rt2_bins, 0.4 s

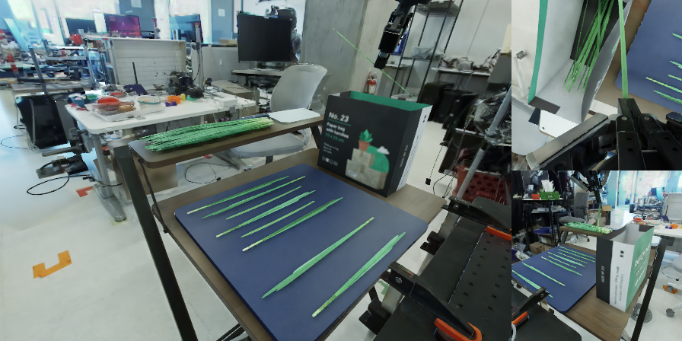R 590 -153 327, 27 -16 -95, -32 92 -24, 5. Camera 290 437 361, 68 -57 -46, -62 -78 4

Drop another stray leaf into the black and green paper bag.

0 138 92 126 138 115 99 255
